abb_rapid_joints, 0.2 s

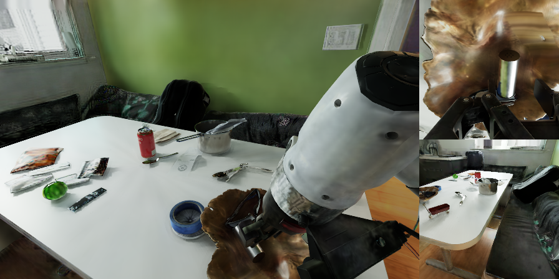R joints 72 16 -30 -141 -46 162 104, 393 322 97, 36 -12 -93, 30 95 -1, 51. Camera 242 568 439, 71 -56 -43, -63 -77 -3
MoveAbsJ [72.1,16.4,-29.9,-140.8,-45.8,162.2,104.0], vmax, fine, tool0;
g_MoveTo 50.6;

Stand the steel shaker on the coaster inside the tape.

MoveAbsJ [70.9,22.3,-30.4,-138.7,-46.2,166.9,104.4], vmax, fine, tool0;
g_MoveTo 50.4;
